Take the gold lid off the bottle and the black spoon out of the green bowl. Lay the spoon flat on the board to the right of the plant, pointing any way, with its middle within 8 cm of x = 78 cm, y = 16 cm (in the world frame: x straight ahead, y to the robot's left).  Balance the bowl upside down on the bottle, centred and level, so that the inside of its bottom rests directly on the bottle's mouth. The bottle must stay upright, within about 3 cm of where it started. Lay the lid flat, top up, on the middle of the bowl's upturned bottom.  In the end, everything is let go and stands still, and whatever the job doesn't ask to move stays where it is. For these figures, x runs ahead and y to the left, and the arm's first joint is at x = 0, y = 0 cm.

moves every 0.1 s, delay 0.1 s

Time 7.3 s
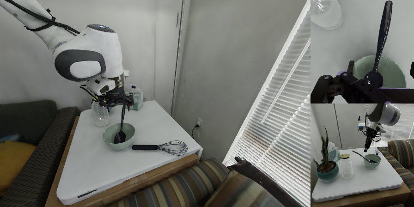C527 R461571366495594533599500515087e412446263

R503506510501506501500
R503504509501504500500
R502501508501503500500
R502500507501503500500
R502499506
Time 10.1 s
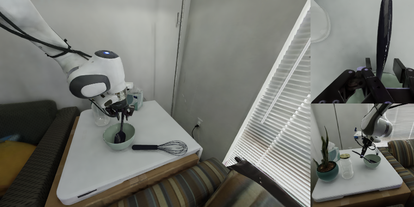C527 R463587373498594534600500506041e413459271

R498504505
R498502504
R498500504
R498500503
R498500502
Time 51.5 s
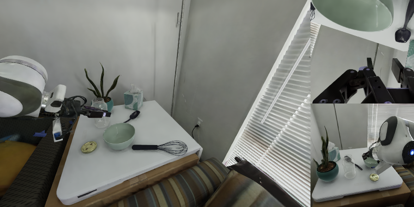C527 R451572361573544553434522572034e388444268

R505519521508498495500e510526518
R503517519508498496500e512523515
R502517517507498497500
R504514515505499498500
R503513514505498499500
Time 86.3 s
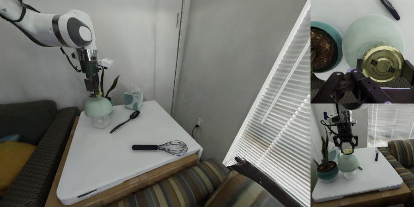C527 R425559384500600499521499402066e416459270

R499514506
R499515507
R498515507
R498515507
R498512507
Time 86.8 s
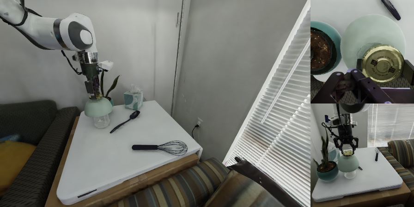C527 R425561384499600499521499402066e416460270

R499510507
R499508507
R499507508
R499506507
R500504507
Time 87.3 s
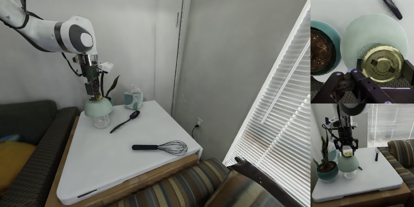C527 R424563384499600499521500402066e416461271

R502501506
R503500505
R503499503
R502499501
hold
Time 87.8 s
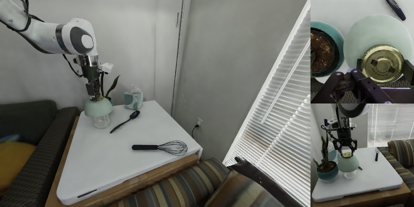C527 R425564386500600501521501402066e416462271

R500499498
R499500497
R499500497
R499500497
R499499498
hold
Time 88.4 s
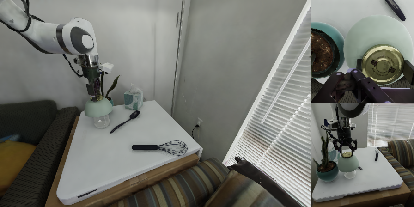C527 R425564386500600500521500402066e416462272

R500499499499500500516
R500499499500500500516
R500499500500500500516
R500499500500500500511
hold
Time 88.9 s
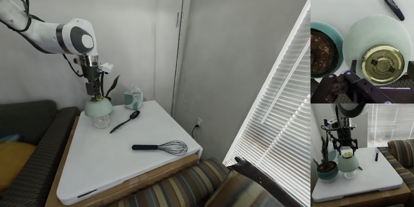C527 R425564386500600499521499402082e416462272

hold
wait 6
R500487500
R500475499
R498460490
R496449481
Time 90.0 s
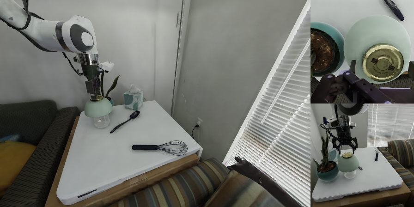C527 R425558386501600500521500402082e415458269

R493448465
R490452451
R488459438499500501505
R487465431499500501505
R490478444
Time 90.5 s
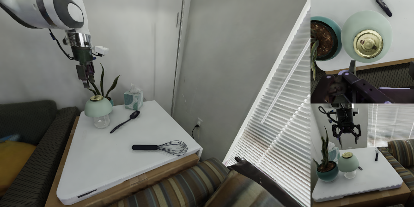C527 R422540375500600499521499402088e414446261

R494489459
R496499474
R496504484
R496505490
R497503492
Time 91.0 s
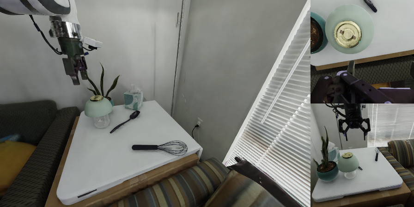C527 R421538368501600499521498402088e413438254

R498501493
R499500494
R498499496
R498499499
hold
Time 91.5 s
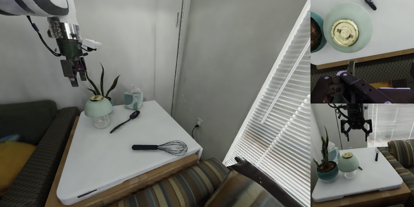C527 R420539366500600500520500402088e413436252

hold
R501501502
R501501502
R501501502
R501501502
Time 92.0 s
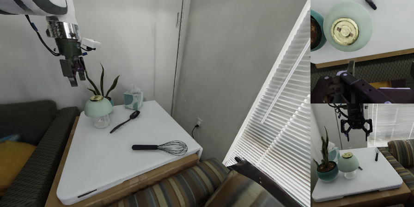C527 R420539366500600500521500402088e412436252

R501501502
R501501502
R500501502
R500501502
R500501502
R500501502
R500501502
R500501502
R500501502
R500500502
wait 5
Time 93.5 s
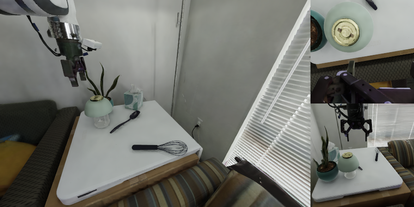C527 R421539366500600500521500402088e413436252

hold
hold
hold
hold
hold
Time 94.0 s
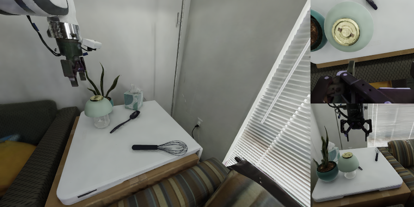C527 R420539367500600500521500402088e413436252

hold
hold
hold
hold
hold
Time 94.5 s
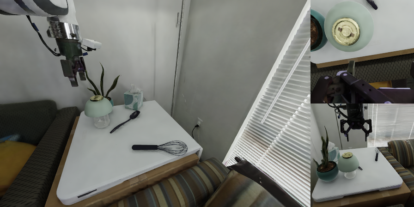C527 R420539367500600500521500402088e413436252

done
